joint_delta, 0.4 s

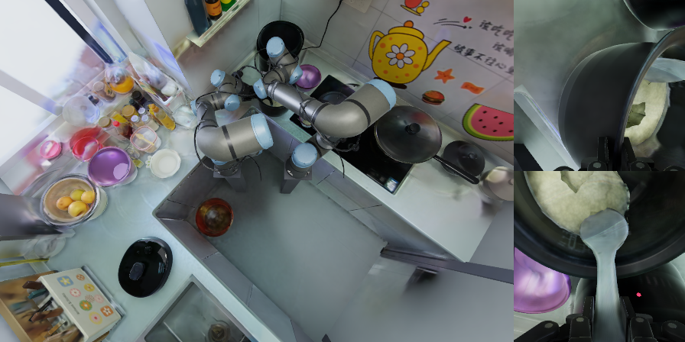R joints -49 -83 -121 -51 67 -127, 506 -85 221, 41 -12 -90, 26 97 -1, 26. L joints -68 -73 -143 -56 51 1, 382 37 141, 24 -60 -77, 29 -71 64, 14. Camera -352 -19 1207, 26 4 -97, 4 -100 -3

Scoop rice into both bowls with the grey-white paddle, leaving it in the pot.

R506512493493517482474 L500500500500500500486
